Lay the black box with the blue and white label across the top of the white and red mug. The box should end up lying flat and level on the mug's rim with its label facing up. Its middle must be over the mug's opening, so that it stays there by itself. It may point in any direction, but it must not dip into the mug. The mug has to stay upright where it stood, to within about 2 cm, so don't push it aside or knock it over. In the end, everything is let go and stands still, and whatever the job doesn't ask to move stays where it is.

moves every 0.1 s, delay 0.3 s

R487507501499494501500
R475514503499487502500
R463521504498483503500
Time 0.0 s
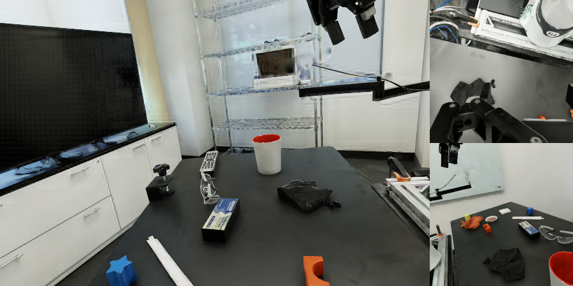C516 R565498365537593502507499400087e652424333

R457526505498481502500
R455527506499481502500
R455528508499481502500
R454527508499481502500
R455525508499481502500
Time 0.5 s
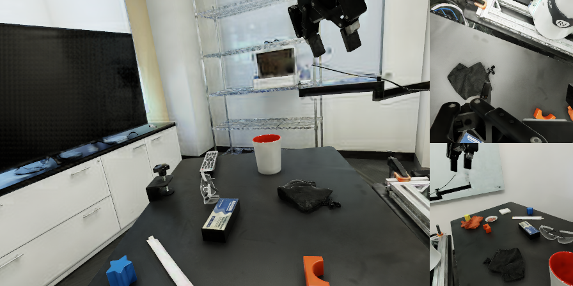C516 R554504365533594505524497403087e646421335

R454525508499481502500
R453524508498481503500
R453524508498481503500
R453525508499481503500
R453526508499481502500
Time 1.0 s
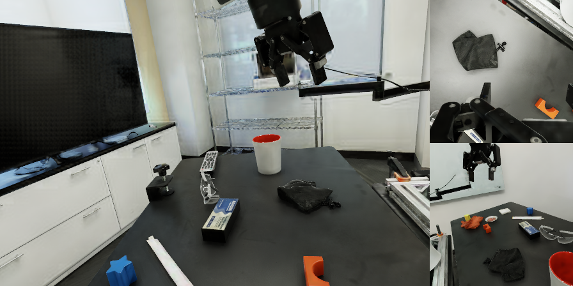C516 R539515367528595510545496411087e634417339

R453527508499481502500
R454529508499481502500
R454530509499480502500
R455530509499481503500
R456531509499481503500
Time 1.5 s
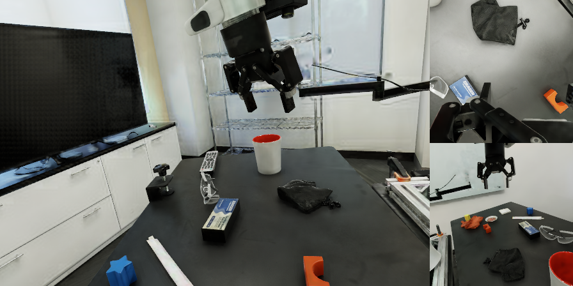C516 R524525368522597513564496423087e620415341

R457532509499481503500
R458533509499481503500
R459535509500481503500
R461537509500480503500
R463538509500481503500
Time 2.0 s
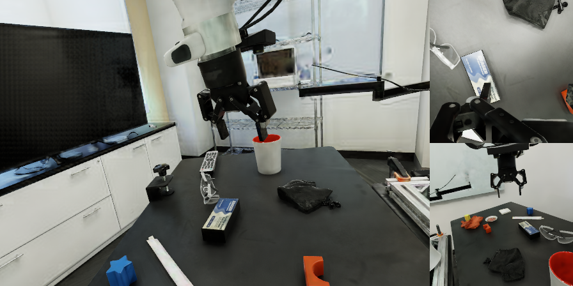C516 R511538370515598515580497440087e604415342

R467540510500483502500
R471538510500486502500
R475535510500489502500
R479529509500491502500
R483520508500493502500
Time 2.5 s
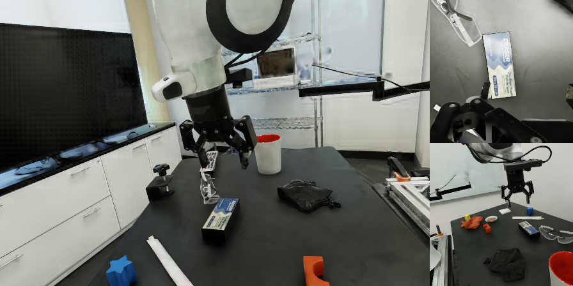C516 R501552371509598516591498458087e590418343

R486516507500496501500
R489513507
R490511507
R491510507
R492510507
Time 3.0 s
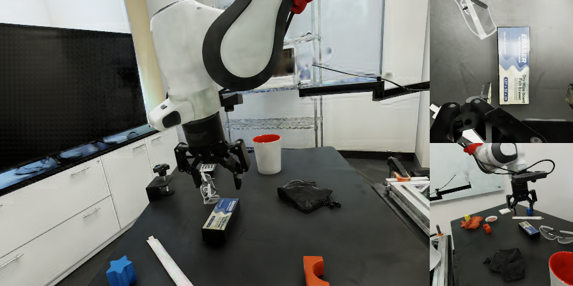C516 R497561372508598517594499465087e581421343

R492509507
R493509507
R493508507
R493505506
R493502505
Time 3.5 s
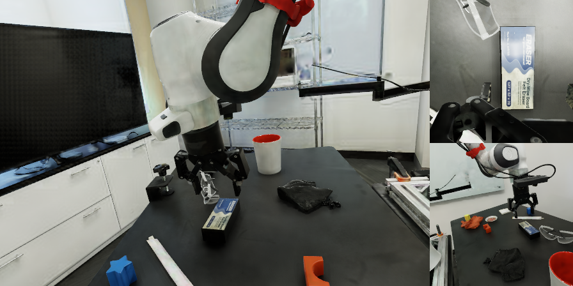C516 R496565373508598517594498465087e578423343

R493500505
R493499505
R495499504
R497500502
hold
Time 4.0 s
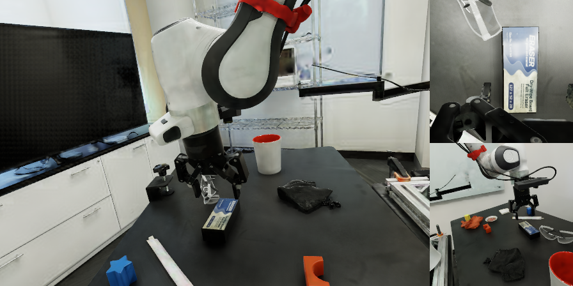C516 R495567374507598517594499466087e576424344

hold
hold
hold
hold
hold
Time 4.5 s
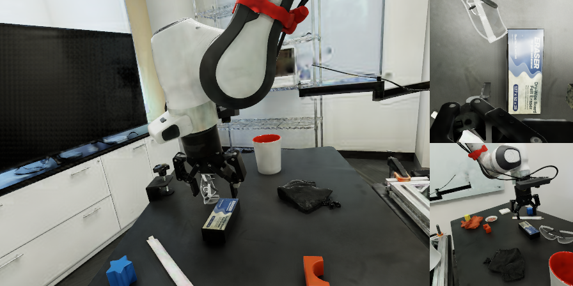C516 R495567375506598517594500466087e575424344

R502509501
R504518503
R506526504
R507529505
R507525505
R506520504
R505515503
R504512503
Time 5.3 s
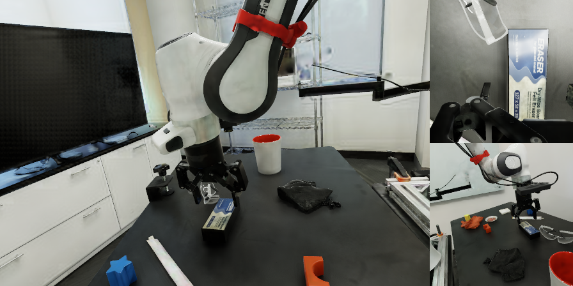C516 R495574376506598516594500466087e571427344

R503511503
R503510503500499501500
R503510502
R503509502
R504507502
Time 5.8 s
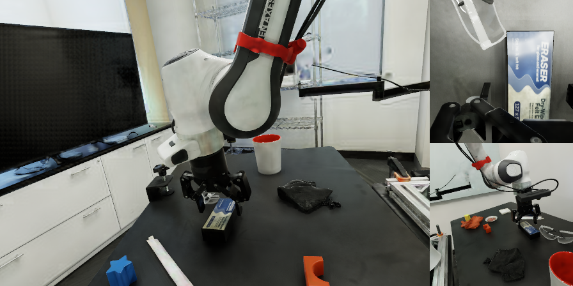C516 R496579377506598516594500466087e567429345

R504505501
R503503501500500500460
R503501501500500500460
R503500501500500500460
R503500501500500500460
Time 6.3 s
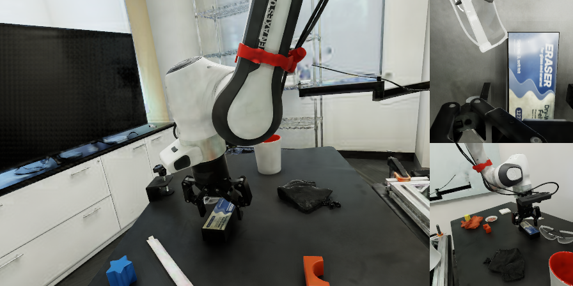C516 R496582377506599516594500466084e566430345

R502500500500499500460
R502500500500499500460
R502500500500499500460
R502500500500500500460
R503500500500500500460
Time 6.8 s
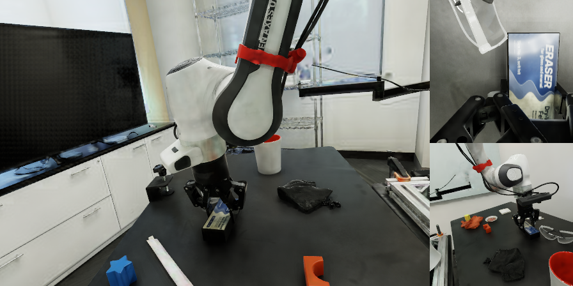C516 R496582377506599516594500466051e566430345

R503500499
R502500499
R502500499
R502499499
R502499499
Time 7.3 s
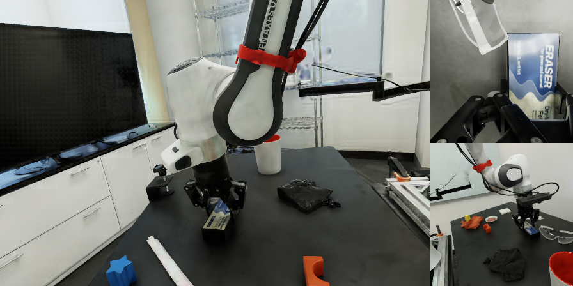C516 R496582377505599516594500466051e566430346

R502499499
R502499499
R502499499
R502499499
R502499499
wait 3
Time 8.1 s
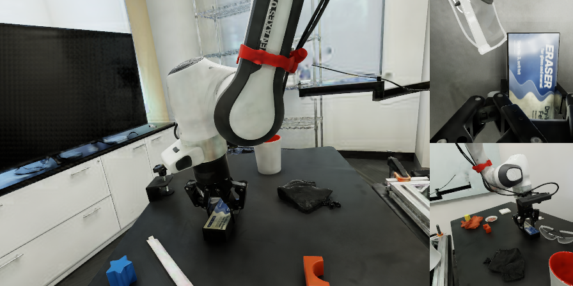C516 R497582377505599516594500467051e566430346

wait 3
R499491500
R500483501
R502467506
R505453511
R513440523500501500490
R520433534500502500490
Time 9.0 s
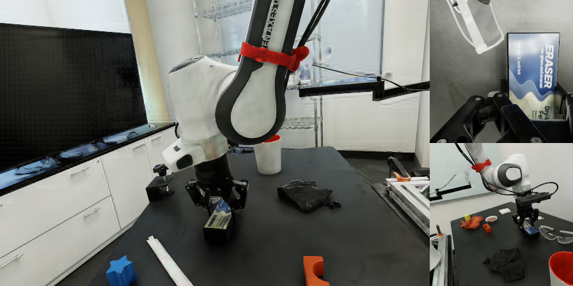C516 R497580377506599516594500466051e569428346

R529436546500503500490
R535441554500503500490
R535455552499503500490
R532466546
R528475540499501499490
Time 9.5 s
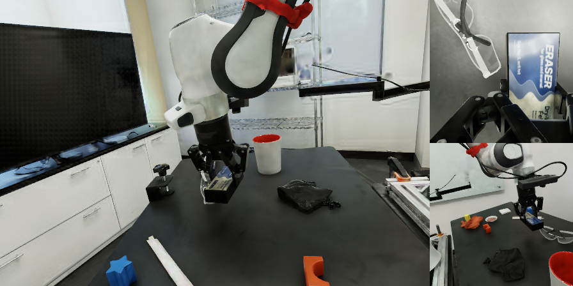C516 R503560390506598517592501461051e583421347

R519483528
R518486529499501499490
R518487532
R521486538499501500490
R517487533
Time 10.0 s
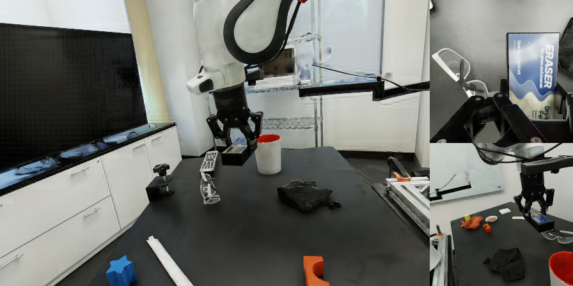C516 R514551404507598516590500457051e594418349

R518488535500501500490
R518489536500501500490
R520490540499501500490
R516491535
R516492537499500500490
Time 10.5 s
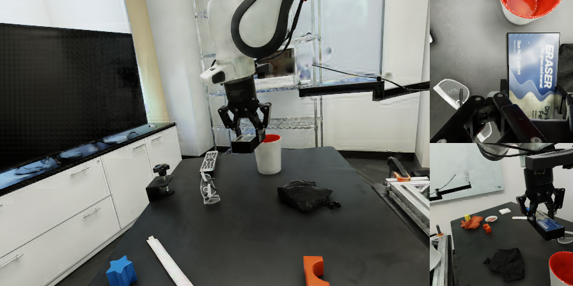C516 R522549416507598516588501453051e597417351

R514493537
R512494536499500500490
R510495535
R505497528
R502499524
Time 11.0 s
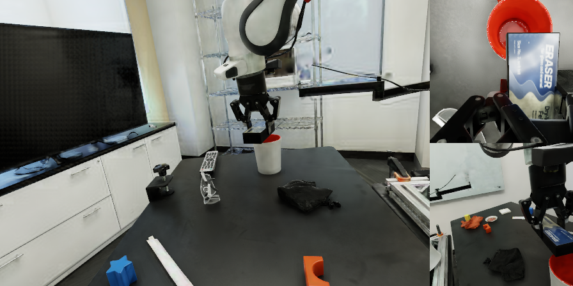C516 R531547428508598516587500451051e599417353

R499501521
R498502520
R497502520
R497501519
R496501519
